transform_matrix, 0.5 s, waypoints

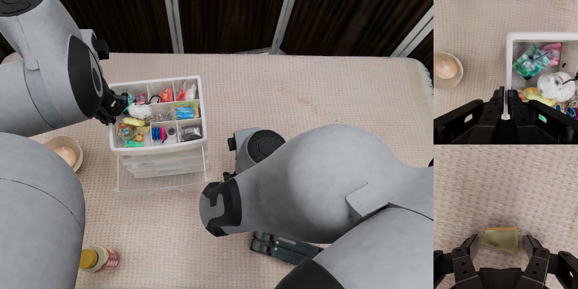R 372 -101 17, 10 1 -99, 21 -98 1, 62. L 443 222 232, 1 0 -100, 14 -99 1, 5. Camera 147 -21 841, 36 1 -93, 2 -100 0
right matrix: 0.972 0.213 0.103 0.372 0.213 -0.977 0.012 -0.101 0.103 0.010 -0.995 0.017; gripper: 0.062
left matrix: 0.990 0.138 0.007 0.443 0.138 -0.990 -0.005 0.222 0.007 0.006 -1.000 0.232; gripper: 0.005

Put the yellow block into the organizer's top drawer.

right matrix: 0.974 0.203 0.101 0.374 0.203 -0.979 0.016 -0.098 0.102 0.005 -0.995 0.015
left matrix: 0.990 0.142 0.003 0.442 0.142 -0.990 -0.001 0.222 0.003 0.002 -1.000 0.231; gripper: 0.000
